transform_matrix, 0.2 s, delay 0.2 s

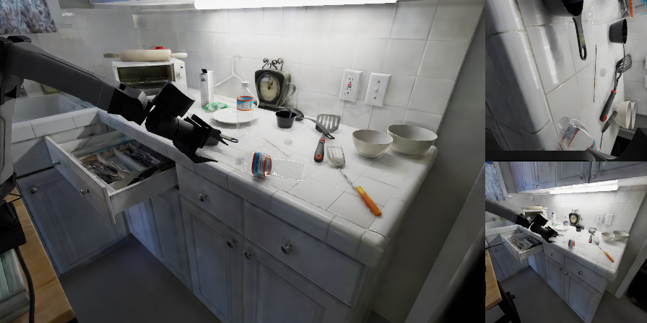R 480 -276 76, 82 2 -58, 57 -17 80, 51. Camera 71 -776 388, 62 63 -47, 71 -70 0
matrix: 0.076 0.571 0.818 0.480 0.986 -0.167 0.025 -0.276 0.150 0.804 -0.575 0.076; gripper: 0.051

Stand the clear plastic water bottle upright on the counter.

matrix: -0.131 0.551 0.824 0.513 0.991 0.071 0.110 -0.279 0.003 0.831 -0.556 0.051; gripper: 0.050
